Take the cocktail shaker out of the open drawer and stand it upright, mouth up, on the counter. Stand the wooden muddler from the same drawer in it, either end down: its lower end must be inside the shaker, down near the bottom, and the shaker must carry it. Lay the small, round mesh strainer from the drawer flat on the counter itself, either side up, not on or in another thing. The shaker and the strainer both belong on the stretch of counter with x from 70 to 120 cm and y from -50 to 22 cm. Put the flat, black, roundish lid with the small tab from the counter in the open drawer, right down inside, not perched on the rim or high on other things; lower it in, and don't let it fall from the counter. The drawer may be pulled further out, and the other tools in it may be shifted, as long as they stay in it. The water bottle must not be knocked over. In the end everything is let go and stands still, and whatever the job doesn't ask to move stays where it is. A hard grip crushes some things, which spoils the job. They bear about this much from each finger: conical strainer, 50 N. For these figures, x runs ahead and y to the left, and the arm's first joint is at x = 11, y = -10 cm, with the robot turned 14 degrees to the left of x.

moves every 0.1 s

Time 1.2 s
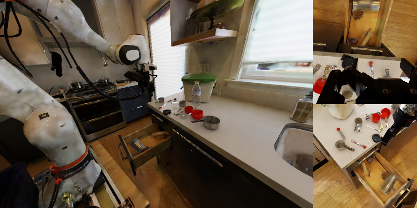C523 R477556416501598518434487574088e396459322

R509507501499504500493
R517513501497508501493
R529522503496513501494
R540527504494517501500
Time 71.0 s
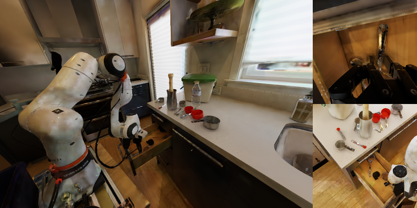C523 R450670395503599490466510593030e432502391

R501509504
R500500500500500500500
hold
R500499499
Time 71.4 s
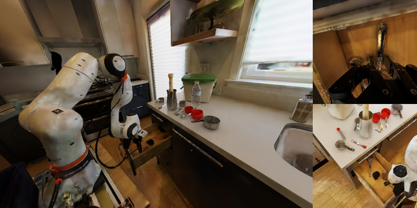C523 R451670395503600491466509594030e433502391

hold
R499498499500500500470
R499498499500500500470
R499498499500500500473
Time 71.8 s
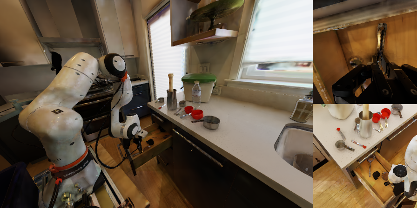C523 R451670395503600491466509594014e433502391

R499498499499500500484
R499498499499500500490
R499498499499500500490
R499498499499500500490
R499498499
R499498499
R499498499
R499498499
R499498499
R499498499
R499498499
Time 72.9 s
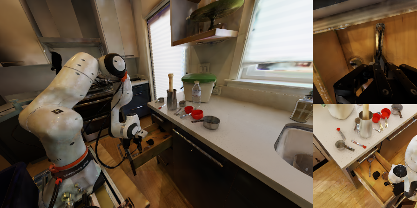C523 R450670395503600491466509594010e433502391

R500498499
R500498499
R500498500
R501498500
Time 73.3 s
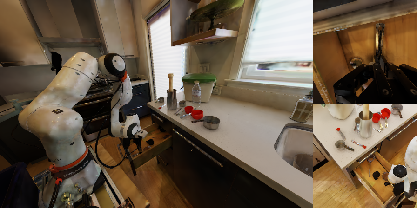C523 R450670395503599490466510593010e432502391

R501498500
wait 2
R504485500
R507472501
R513450503
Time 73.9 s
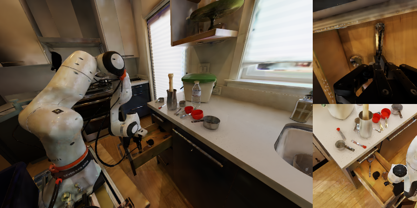C523 R451667396503599490466511593010e431498388

R518432503
R523420500
R525414496
R528415489502498500490
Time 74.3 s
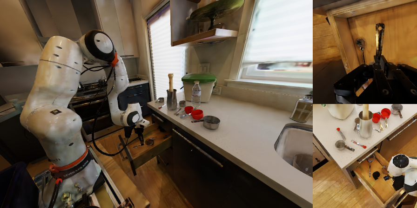C523 R458647397503599489466511593010e428481374

R530418483502497501490
R534425475502496501490
R538430469502496500490
R542436465503496500490
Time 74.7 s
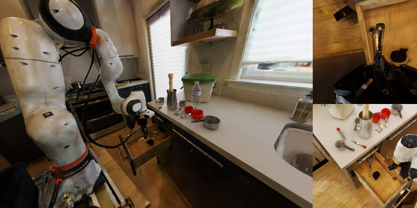C523 R468626390502599490463510592010e423466352

R542439464503496500490
R543441464502496499490
R545442464502496499490
R547442464502496499490
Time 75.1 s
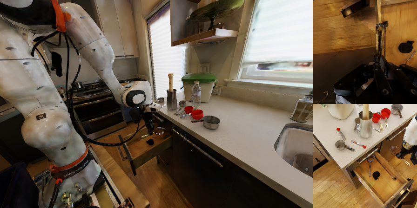C523 R479609380502600491459509591010e414460337

R550441464502496499490
R555442465502496499490
R558443465502496498490
R562447466501496498490
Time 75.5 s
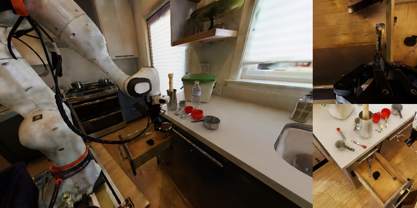C523 R492593369502600493455507589010e407459327

R566450467501496499490
R565459471
R563468476
R561475478499499499490
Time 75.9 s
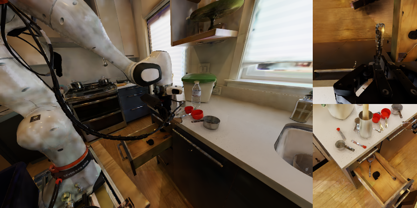C523 R506580361502600496452504588010e406459324

R550486484
R552490485
R556492484497500499490
R562491482497500499490
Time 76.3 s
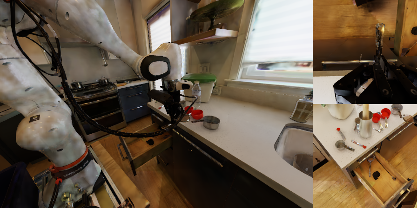C523 R515575358502600497451504587010e410459326

R556493483497500499490
R558495483497500499490
R561497484497500499490
R566496484497501499490
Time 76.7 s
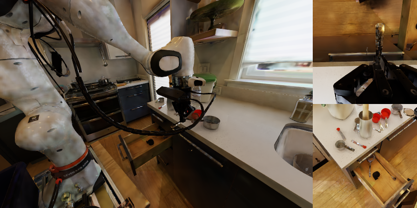C523 R526572355502600498450503586010e417460330

R558499485496501499490
R561501485496501499490
R563503485496501499490
R568502485496501499490
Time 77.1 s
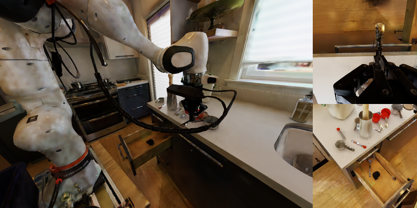C523 R536570354502600498450503586010e424462334

R560503485496501499490
R562505485496501499490
R564505485496501499490
R569505484496501499490
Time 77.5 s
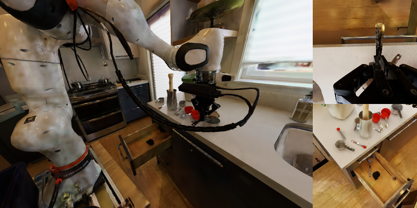C523 R549569352502600498450503586010e434467339

R560506485496501499490
R562508486496501499490
R563509486496501499490
R568508486496500499490
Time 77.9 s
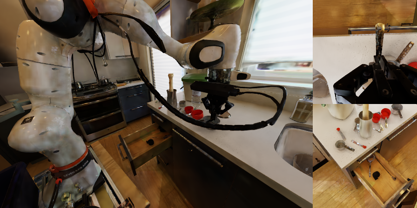C523 R559568350502600498450503587010e442472342

R559509487496500499490
R560517489496500499490
R561525491497501499490
R563529492497501499490
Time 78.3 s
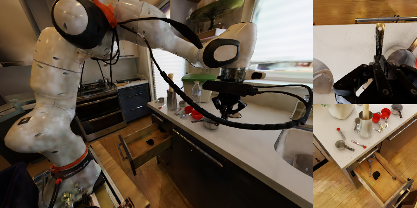C523 R571568349502600497450504586010e451479344

R559540493497501499490
R553547494497500499490
R546549496497500499490
R538540496497500499490
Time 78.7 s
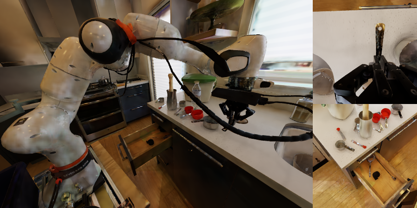C523 R581577349501600497450503586010e461490345

R532535496497501498490
R527530496497501498490
R523528496498501498490
R522527496
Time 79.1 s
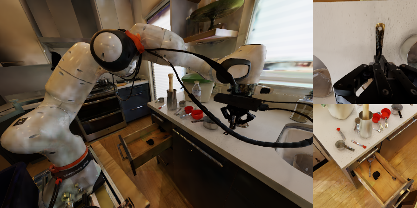C523 R585584350501600496449504586010e466496346

R521526496498501498490
R521525495498502497490
R520525495498502497490
R520524494498502497490
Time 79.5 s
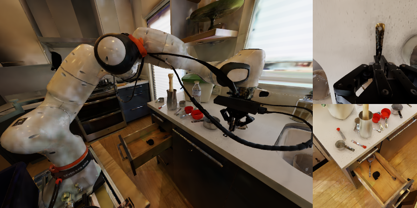C523 R585587351500600496449504586010e467498346

R521524494498502497490
R522522494498502496490
R521519494499502496490
R521517494499502496490
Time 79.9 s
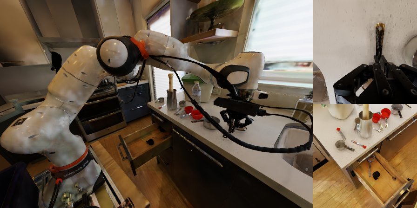C523 R586590351499600496449503586010e468500347

R520515493499502496490
R520515493498502496490
R520515493498502496490
R518515494498502496490
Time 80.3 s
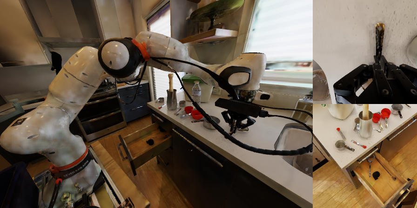C523 R588591350501600496449504586010e469501346

R513513496498502497490
R508508498
R503502499
hold
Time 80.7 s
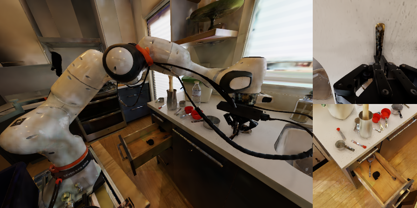C523 R591594350503600495451506587010e471504346

R498499499
R497499498
R497499499
R497499499
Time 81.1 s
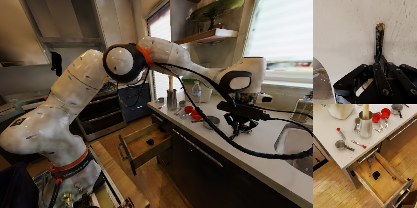C523 R591594350504600494451507587010e471504346

R497499499
R497499499
R497500500
R497499500
R497500500
R497500500
R497500500
R497499500
R497499500
R497499500
R497499500
R497499500500500501532
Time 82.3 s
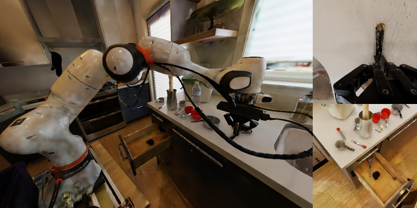C523 R591594349503600494451507587011e471504346

R498499501500500501532
R498498501500499501531
R499498501500499501521
R498486500500499500512
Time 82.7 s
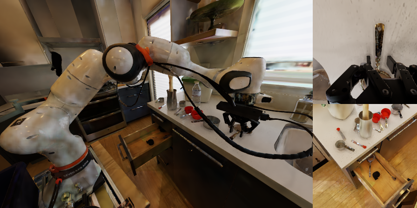C523 R591594349503600494451507587040e471504346

R497473499
R495454498
R493439497
R492429496
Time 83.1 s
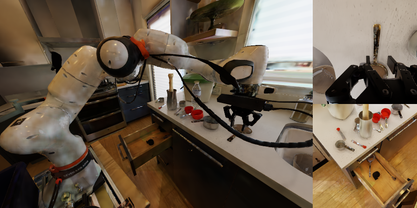C523 R590582349504600494450507586042e468499345

R493426495
R497447495
R501471495
R504491496
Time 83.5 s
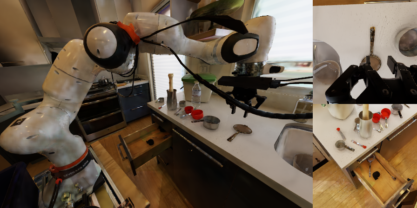C523 R587565349504600495450506586042e464493344

R505502496
R506504496
R507503496
R508500498
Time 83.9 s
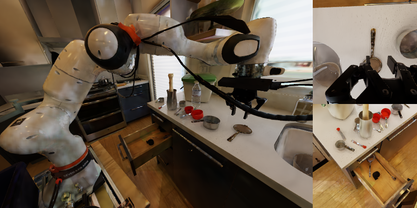C523 R587567348502600494450506586042e465494344

R507497499
R505496501
R503496502
R501498501
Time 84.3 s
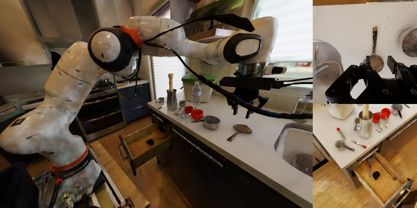C523 R589566348503600494450507586042e466496344

hold
hold
hold
hold
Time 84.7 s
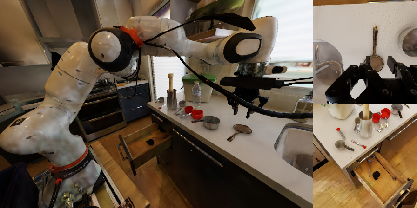C523 R589566348503600494450507586042e466496344

hold
hold
hold
hold
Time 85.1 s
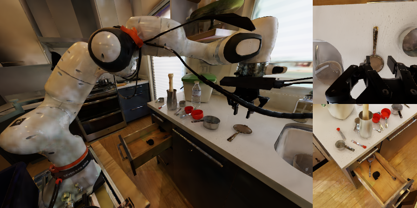C523 R589566348503600493450507586042e466496344

hold
hold
hold
hold
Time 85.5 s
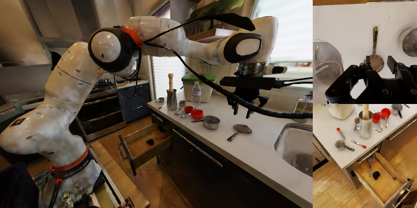C523 R589566348503600494450507586042e466496344

done
